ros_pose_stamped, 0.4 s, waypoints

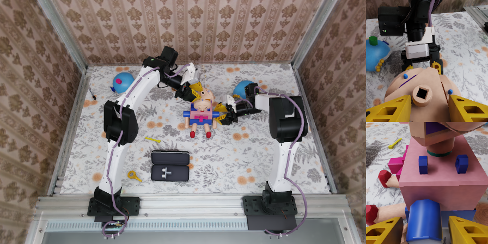R 389 -126 61, 1 93 -37, 100 -2 -2, 42. L 403 -39 208, -20 -86 -47, -98 20 5, 33. Camera -154 6 958, 49 2 -87, 0 -100 -3
right_pose: {position: {x: 0.3887, y: -0.1263, z: 0.0607}, orientation: {x: -0.597, y: -0.575, z: -0.395, w: 0.397}}
right_gripper: {position: 0.0424}
left_pose: {position: {x: 0.4033, y: -0.0394, z: 0.2078}, orientation: {x: 0.552, y: -0.655, z: 0.308, w: 0.414}}
left_gripper: {position: 0.0334}

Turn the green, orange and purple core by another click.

right_pose: {position: {x: 0.3896, y: -0.1246, z: 0.0651}, orientation: {x: -0.594, y: -0.578, z: -0.402, w: 0.388}}
right_gripper: {position: 0.0414}
left_pose: {position: {x: 0.4054, y: -0.0507, z: 0.2065}, orientation: {x: 0.548, y: -0.664, z: 0.322, w: 0.395}}
left_gripper: {position: 0.0340}
